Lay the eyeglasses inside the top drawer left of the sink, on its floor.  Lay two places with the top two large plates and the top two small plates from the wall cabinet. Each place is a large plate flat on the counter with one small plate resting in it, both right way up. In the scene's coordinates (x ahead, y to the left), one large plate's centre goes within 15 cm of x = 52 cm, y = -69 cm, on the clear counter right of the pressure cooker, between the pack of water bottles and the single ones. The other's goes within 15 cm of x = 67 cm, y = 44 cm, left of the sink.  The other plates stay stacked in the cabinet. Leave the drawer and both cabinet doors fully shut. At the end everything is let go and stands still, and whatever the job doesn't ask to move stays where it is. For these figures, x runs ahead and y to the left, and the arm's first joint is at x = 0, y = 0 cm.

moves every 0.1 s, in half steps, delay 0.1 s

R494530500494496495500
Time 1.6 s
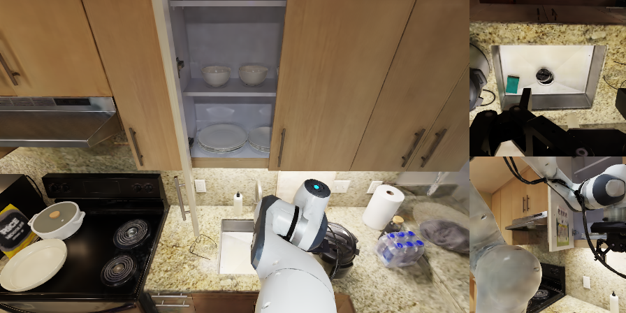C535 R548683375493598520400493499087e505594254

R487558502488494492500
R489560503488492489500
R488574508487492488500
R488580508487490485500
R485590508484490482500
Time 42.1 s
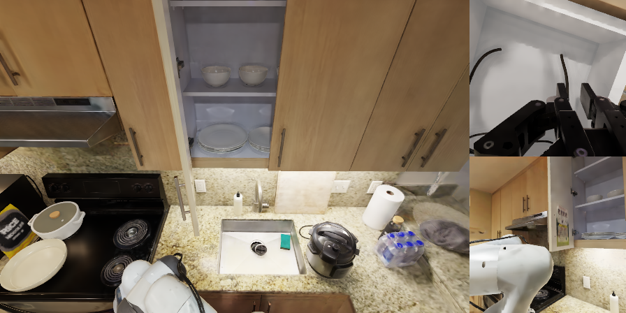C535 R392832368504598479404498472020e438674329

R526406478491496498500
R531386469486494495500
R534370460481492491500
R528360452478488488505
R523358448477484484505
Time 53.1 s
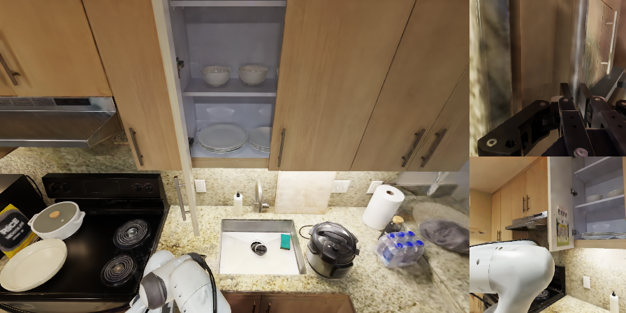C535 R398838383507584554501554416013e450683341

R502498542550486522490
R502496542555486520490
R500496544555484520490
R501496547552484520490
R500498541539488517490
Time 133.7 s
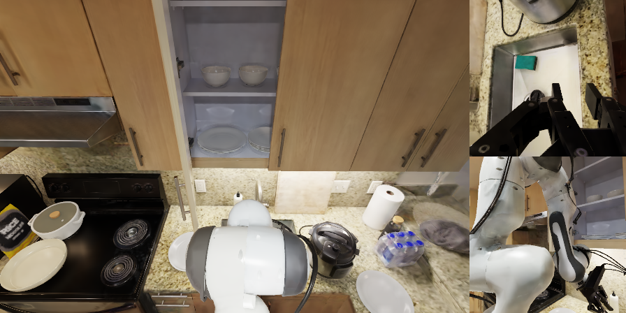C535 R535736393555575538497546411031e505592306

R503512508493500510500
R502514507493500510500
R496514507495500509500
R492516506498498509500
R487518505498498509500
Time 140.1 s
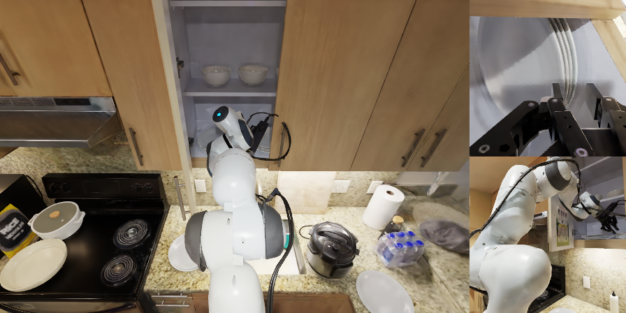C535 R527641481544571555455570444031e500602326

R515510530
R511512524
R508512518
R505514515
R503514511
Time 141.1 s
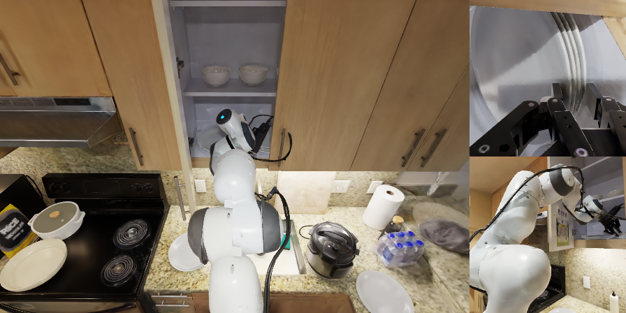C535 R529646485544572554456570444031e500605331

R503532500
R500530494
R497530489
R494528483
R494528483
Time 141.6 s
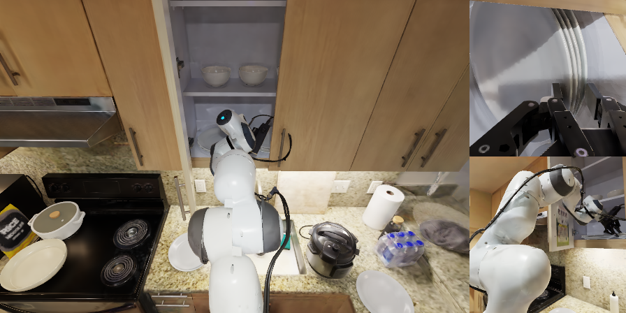C535 R528646486544571555456570444031e500605331

R494526483
R495526482
R495526482
R495526482
R495526482
R495526482
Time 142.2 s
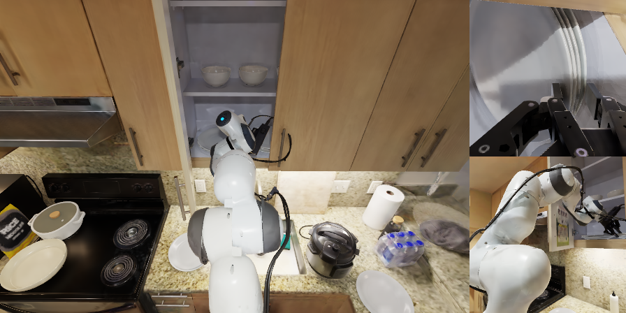C535 R528647486544570556457572445031e500605330

R495524482
R496524483
R497524486
R500524489
R500524492
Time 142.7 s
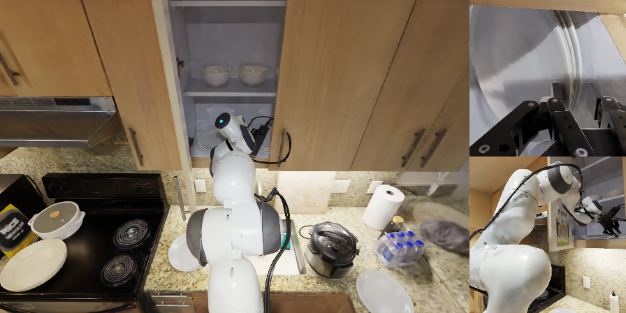C535 R527647485544569557456572446031e499603329

R501524493
R501524493
R501524493
R501524493
R501524493
R501524493
R501524493
R501524493
R503508494
R506490497
R498484490504502493500
R492478482512502487500
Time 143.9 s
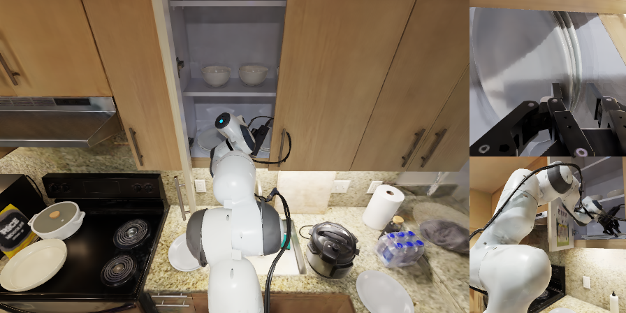C535 R527646484545569557456572446031e499603328

R492474485520502481500
R495468487525500479500
R503468494523498483500
R510468498522498485500
R514470502517498491500
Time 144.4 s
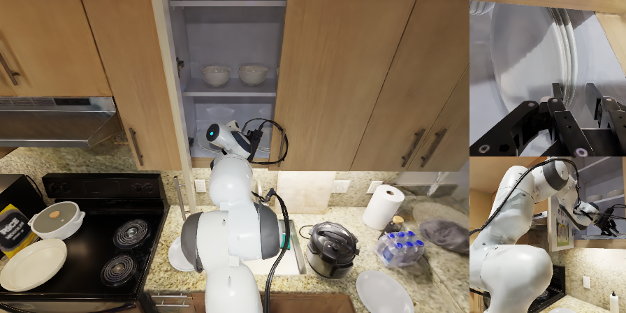C535 R525645482553556564466583456031e498601324

R514470505511500494500
R518470513506500497500
R519466520506500497500
R522466526506498497500
R524466533506498497500
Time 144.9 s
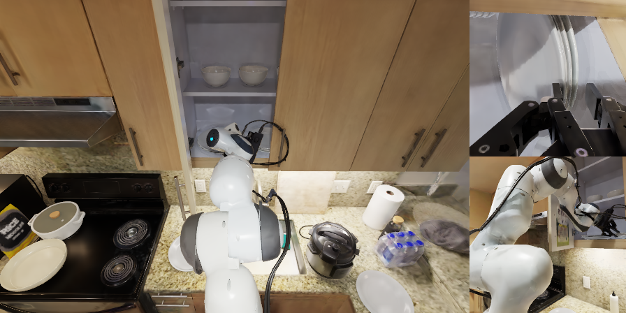C535 R527645482553554565467584458031e498600323

R524468536
R523470537
R520468537
R516468536
R514462535
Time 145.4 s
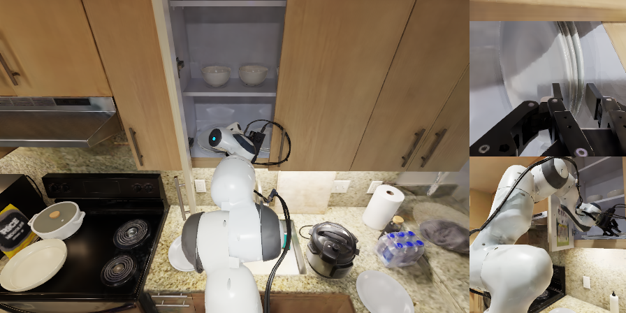C535 R529645483553553566466585459031e498600324

R514458535
R514454532505498494500
R514452532508498491500
R514456529509498490492
R514456529512498487491
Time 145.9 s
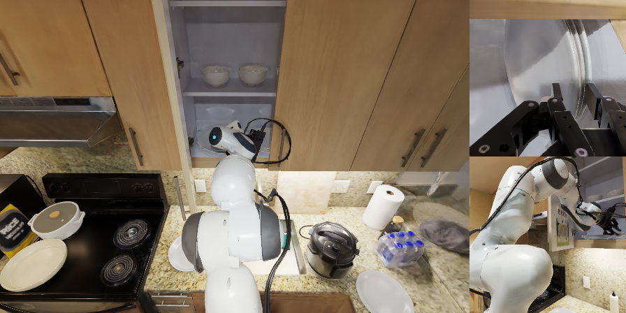C535 R529643484553552567467585460028e498601324

R514456529512500487489
R511458526514500488495
R511460526512500490500
R511462524510500493500
R512464522508500494500
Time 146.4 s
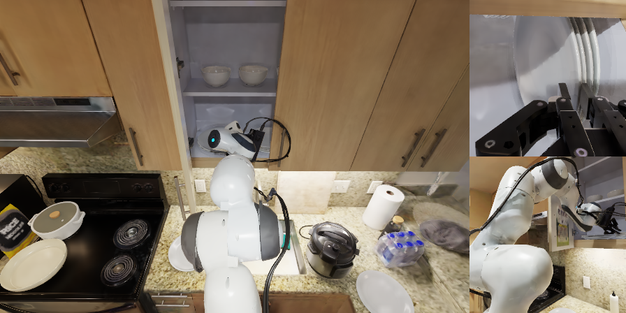C535 R529641485555548568470588463017e498601324

R512464522508500494500
R512464522507500493500
R511466521505500494500
R506474517504500496500
R502484513
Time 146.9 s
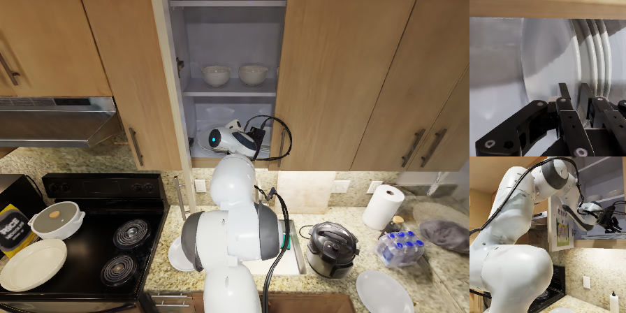C535 R530638486556545570472589465017e498601325

R500492508
R502498504
hold
hold
R503500497
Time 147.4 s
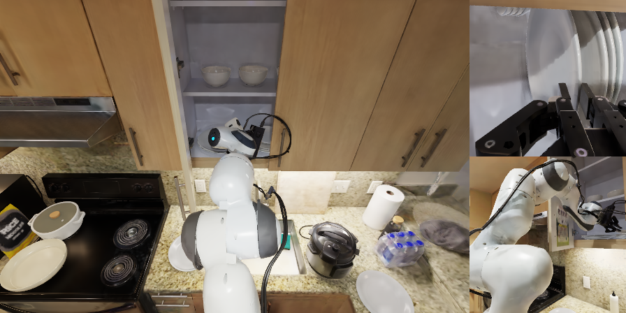C535 R530637488556544570473590466017e497602326

R503500497
hold
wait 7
R506502508503500500500
R514504518506500497500
R521506527506500497500
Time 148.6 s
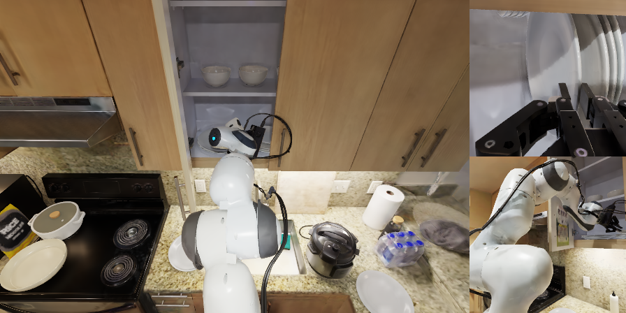C535 R531637488557544570473590466017e498602326

R526508537507500495500
R527508544508500497500
R529506548508500497500
R525508544510502495500
R519508542510502495500
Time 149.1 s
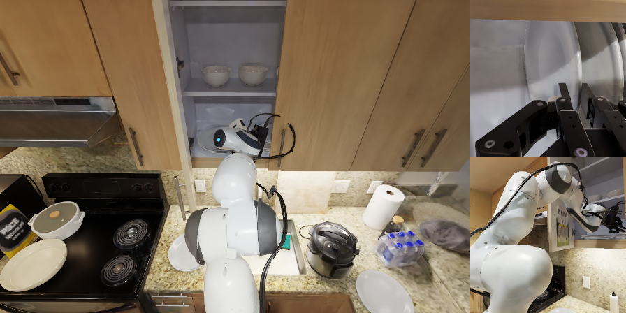C535 R536638492557541571475591467017e498604330

R513506533508502497500
R507502525507502498500
R504498520507502498482
R502496515507502501482
R503498514507502501486
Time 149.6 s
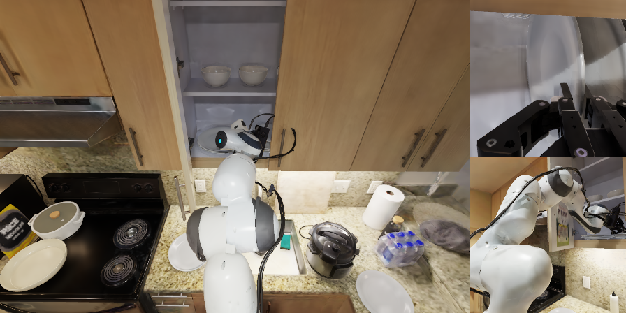C535 R537639495558540571477592468010e498607333

R503498514507502501494
R503498514506500500493
R503498514506500500493
R503498514
R503498514
R503498514
R503498514
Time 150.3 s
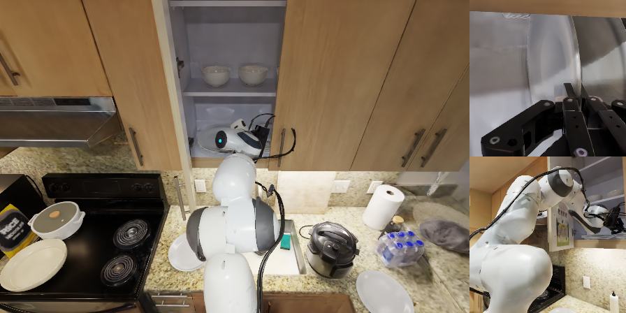C535 R537639495558540571476592468006e498607333

R485490502510496495493
R466482490514490494493
R439480474515480492493
R415478460517472494493
R406476449514468497493
R405482432511468500493
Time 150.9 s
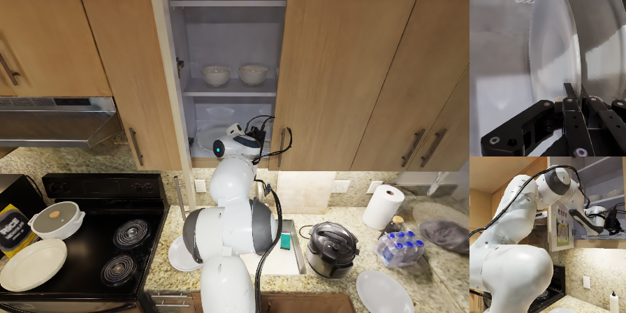C535 R530638494553530579485595474006e496605330

R413488420510470501493
R421494414507472501493
R425496407507472501493
R428496401506472503493
R430494398507472504493
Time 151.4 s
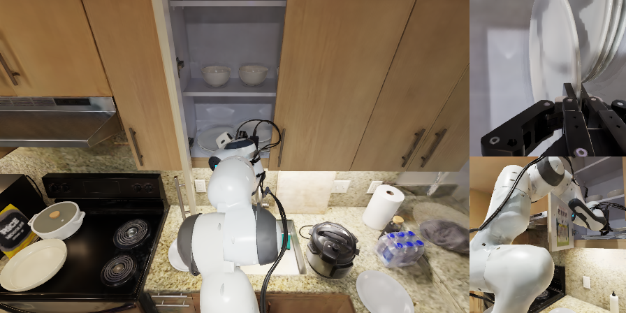C535 R515637486536522591495597478006e497599320

R437494391507474504493
R443492385507476504493
R445492382506476505493
R456490376506480505493
R466488374506482505493
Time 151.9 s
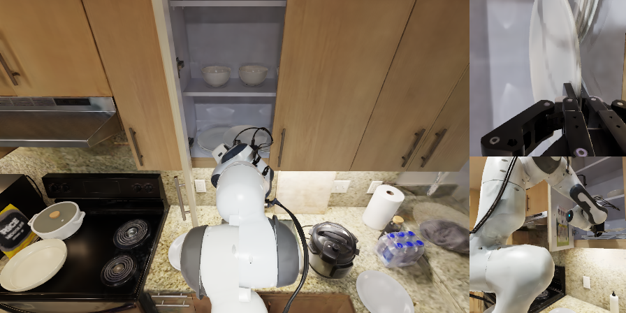C535 R506639469520521596499598479006e504593305

R473488372507486507493
R485486372507490507493
R490486372507492507493
R496486374509494505493
R506486375507496504493
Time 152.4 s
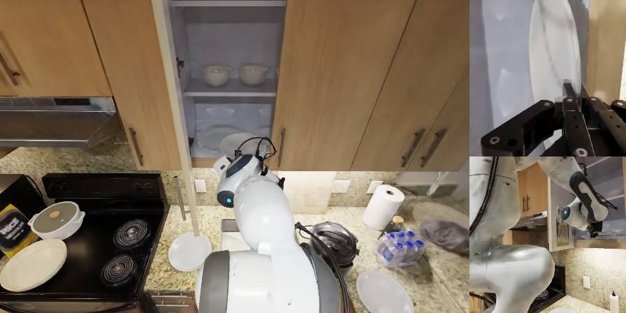C535 R506641451512523597497597477006e514590288

R513486376507498501493
R519486379507500501493
R522488382508502500493
R525490381508502500493
R525492384507504498493
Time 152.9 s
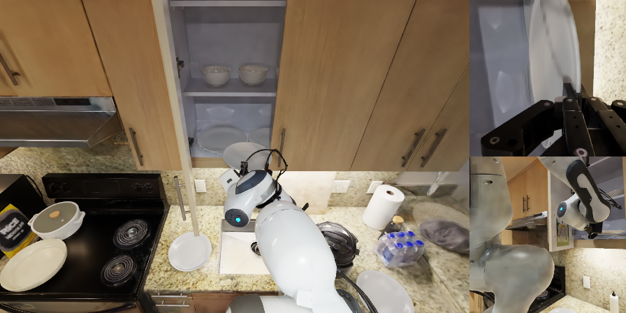C535 R511643435511525596494597476006e522592273

R528492387506506500493e524540370
R531494390506506500493
R531496392504506501493
R531500395504506501493
R527500403504506501493
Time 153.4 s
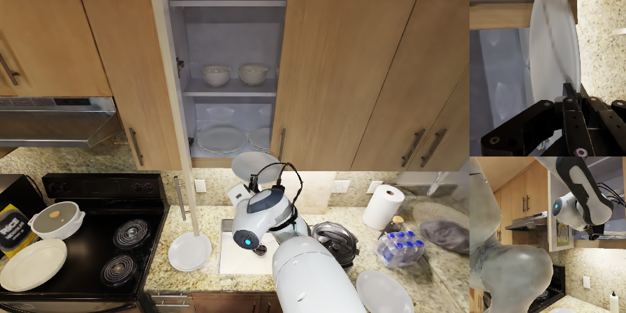C535 R520646419515526595491597475006e525596256

R520498413506506500493
R514494426506504500493
R503490443506502500493
R498490452
R495490461504502498493
